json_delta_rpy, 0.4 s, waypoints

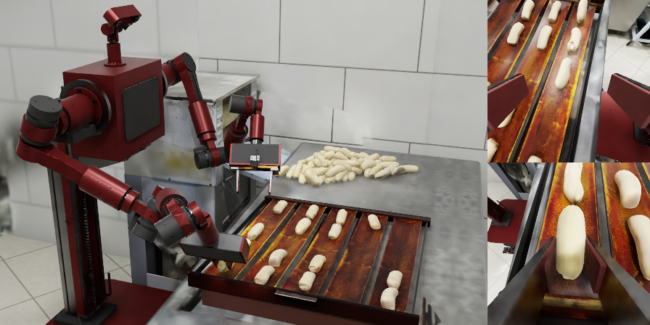R 526 -384 97, -4 63 -78, 100 7 0, 27. L 494 -51 169, 18 -66 -73, -97 -26 0, 92. Camera 1028 -1617 860, -32 88 -34, 94 34 0

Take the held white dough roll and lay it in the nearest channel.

{"right": {"position": {"x": 1.0, "y": 0.2, "z": 1.1}, "rotation": {"roll": -0.2, "pitch": -0.3, "yaw": 0.0}, "grip": 0.73}, "left": {"position": {"x": -0.6, "y": 1.0, "z": -4.6}, "rotation": {"roll": 0.1, "pitch": 0.5, "yaw": 0.7}}}
